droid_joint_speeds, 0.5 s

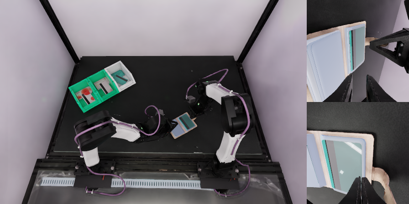R joints 11 107 68 -58 -18 -21, 281 -200 34, -18 28 -94, 48 -81 -33, 0. L joints -62 105 42 30 -3 -91, 219 -99 64, 43 -73 -52, 26 -45 85, 15. Camera -171 -12 956, 51 3 -86, 2 -100 -2

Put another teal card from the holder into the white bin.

[0.00, 0.05, -0.05, 0.09, 0.00, 0.00, 1.00, 0.00, 0.00, 0.00, 0.00, 0.00, 0.00, 0.82]
